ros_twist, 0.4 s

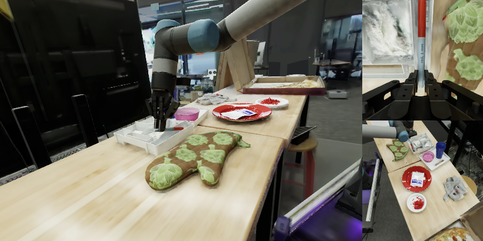R 434 374 90, -11 29 -95, -93 -36 0, 10. Camera -61 573 280, 83 -46 -33, -52 -85 -10

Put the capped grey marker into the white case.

twist: {linear: {x: -0.001, y: -0.001, z: -0.042}, angular: {x: 0.00, y: 0.00, z: 0.00}}
gripper: {position: 0.000}
